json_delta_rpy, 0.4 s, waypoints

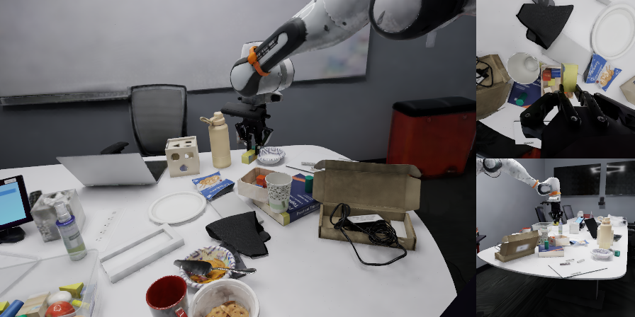R 761 60 223, 8 4 -100, 93 37 9, 29. Camera 21 593 607, 77 -49 -41, -56 -82 -8

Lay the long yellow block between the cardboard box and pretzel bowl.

{"arm": {"position": {"x": -177.4, "y": 54.8, "z": -4.2}, "rotation": {"roll": -1.3, "pitch": 0.9, "yaw": 9.6}, "grip": 0.00}}
